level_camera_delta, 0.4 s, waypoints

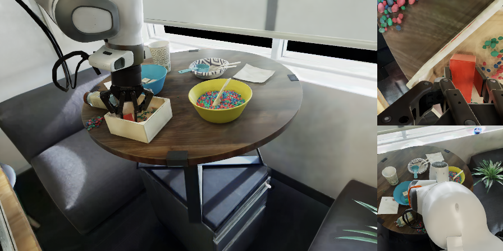R -208 350 520, -20 98 -8, 92 21 32, 33. Camera 379, -6 60 80, 99 10 0

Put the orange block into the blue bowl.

R502479501500500500467
